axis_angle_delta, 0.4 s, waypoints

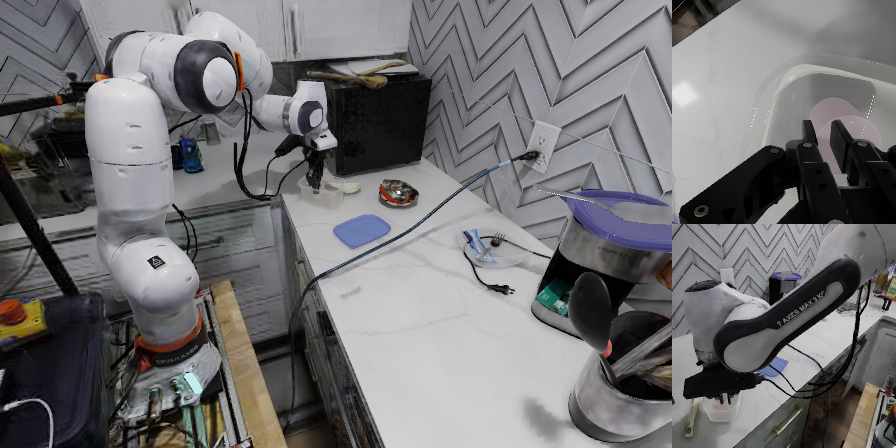R 481 348 42, 0 0 -100, 62 78 0, 18. Camera 114 -558 577, 36 74 -57, 90 -44 -1

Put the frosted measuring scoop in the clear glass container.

position: -0.7 -1.4 6.8; rotation: -0.04 -0.01 -1.00 4.7; gripper: 2.5
